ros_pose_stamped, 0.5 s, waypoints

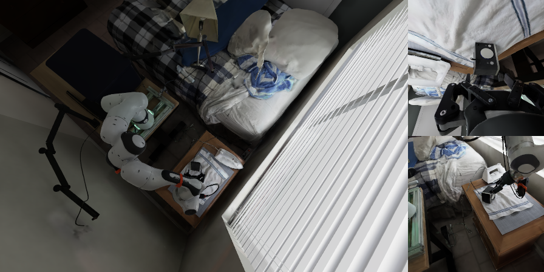R 541 -51 398, -42 56 -72, -80 -60 1, 87. Camera 616 -35 1624, -15 18 -97, 78 62 0
pose: {position: {x: 0.5409, y: -0.0508, z: 0.3983}, orientation: {x: -0.828, y: 0.416, z: 0.338, w: 0.166}}
gripper: {position: 0.0874}

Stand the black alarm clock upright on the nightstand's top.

pose: {position: {x: 0.5185, y: -0.0322, z: 0.3455}, orientation: {x: -0.807, y: 0.457, z: 0.327, w: 0.180}}
